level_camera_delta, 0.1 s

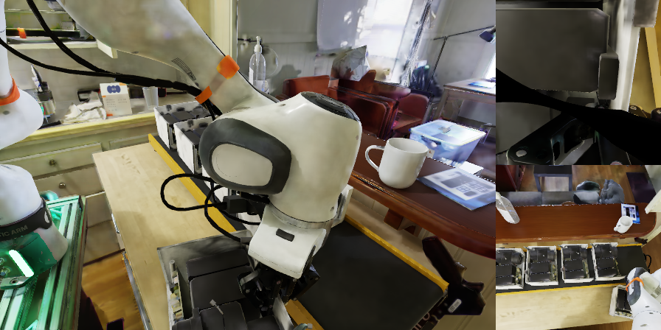R 51 420 267, -13 99 -4, 94 13 30, 13. Camera 496, 2 49 87, 100 -3 0

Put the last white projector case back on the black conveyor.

R502497501500500500499
